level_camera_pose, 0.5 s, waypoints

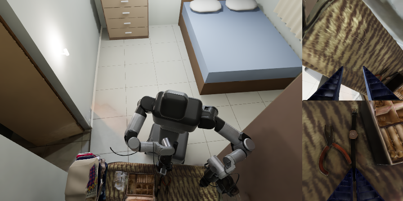R 81 1465 291, -14 82 -56, -97 0 24, 8. L 355 1341 211, -9 98 -19, -73 -19 -65, 46. Camera 1478, 0 83 56, 100 0 0
R520866323486582444403500524008 L589835303491598481427481435046

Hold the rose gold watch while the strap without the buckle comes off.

R521865323486582445403500524000 L589835303492598480426481435044
